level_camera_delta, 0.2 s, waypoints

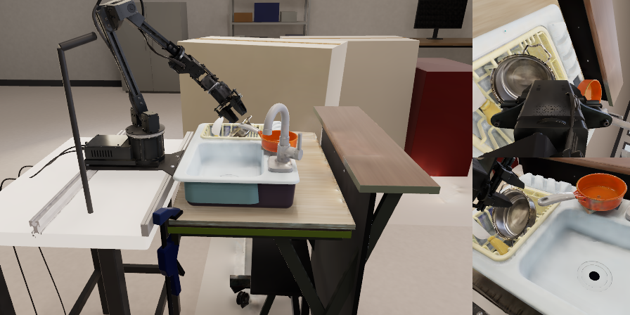R 1 282 975, 68 70 -22, 58 -69 -44, 32. Camera 421, 0 39 92, 100 1 0

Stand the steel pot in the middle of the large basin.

R502503497500500500499
